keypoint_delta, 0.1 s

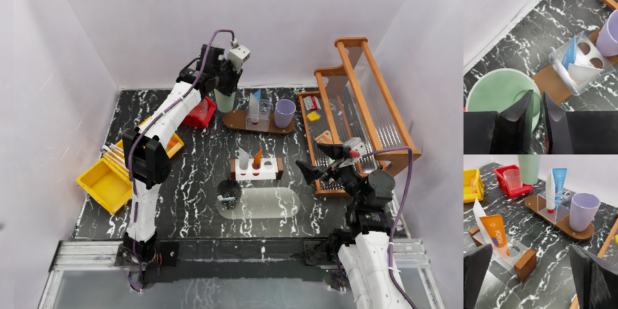R 224 622 369, -60 -5 80, 80 1 60, 90. L -3 619 651, 53 55 65, 73 9 -68, 7. Camera 849, -2 86 51, 100 2 0

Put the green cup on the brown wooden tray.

R500500500496500497504500503 L516523497513490495526490489
